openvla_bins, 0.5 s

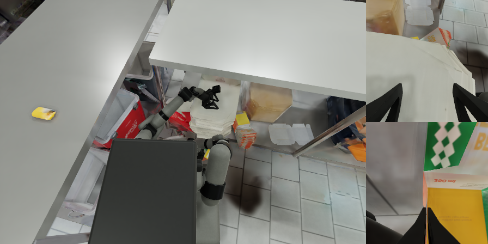R 143 275 1427, 35 59 73, 38 -80 46, 2. L 206 -108 1142, 80 42 43, -12 82 -57, 58. Camera 1449, -2 -47 -88

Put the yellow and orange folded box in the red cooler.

123 123 119 128 128 128 1 128 128 128 128 128 128 170
